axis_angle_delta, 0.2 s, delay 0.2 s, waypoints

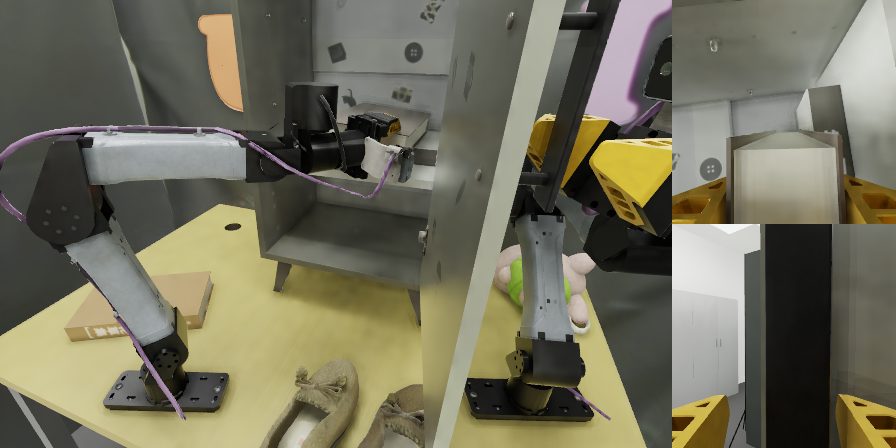R -167 -151 498, -21 89 40, 97 22 1, 49. L 219 -80 398, 63 -78 -6, 3 10 -99, 43. Camera -407 3 561, 89 2 -46, 3 -100 0

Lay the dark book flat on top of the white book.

right position: 0.0 0.1 0.0; rotation: -0.30 0.91 0.27 0.4; gripper: 5.0
left position: 0.4 -0.4 -1.1; rotation: -0.96 0.21 0.17 6.0; gripper: 0.0
